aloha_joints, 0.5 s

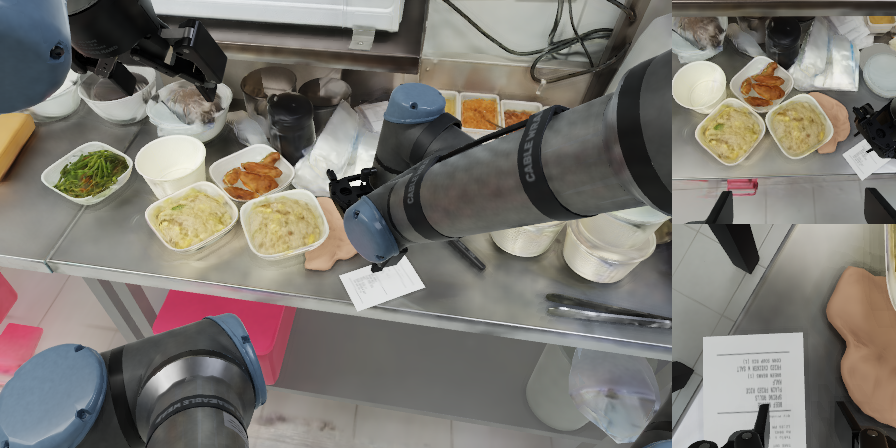R joints -40 -107 -122 -38 99 -71, 387 17 33, -9 14 -99, 86 52 0, 47. L joints -60 -35 -114 -97 75 28, 265 227 428, 46 -2 -89, -2 -100 2, 87. Camera -142 -21 714, 65 12 -75, 17 -99 -1
[-1.040, -0.616, -1.993, -1.687, 1.315, 0.483, 1.00, -0.695, -1.869, -2.127, -0.665, 1.735, -1.242, 0.54]

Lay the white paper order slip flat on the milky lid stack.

[-1.040, -0.616, -1.993, -1.687, 1.315, 0.483, 1.00, -0.697, -1.901, -2.141, -0.618, 1.735, -1.245, 0.00]
